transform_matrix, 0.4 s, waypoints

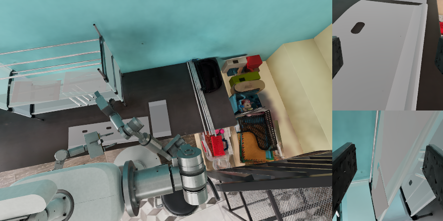R 479 -7 370, 84 44 -31, -27 -14 -95, 51. L 269 27 83, 20 -89 -40, -98 -21 -1, 70. Camera 70 -319 1260, 27 -5 -96, -20 -98 0
right matrix: 0.464 -0.274 0.842 0.479 -0.886 -0.144 0.441 -0.007 0.001 -0.951 -0.309 0.370; gripper: 0.051
left matrix: 0.079 -0.977 0.197 0.269 -0.394 -0.212 -0.894 0.027 0.916 -0.007 -0.402 0.083; gripper: 0.070

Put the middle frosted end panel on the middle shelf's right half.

done
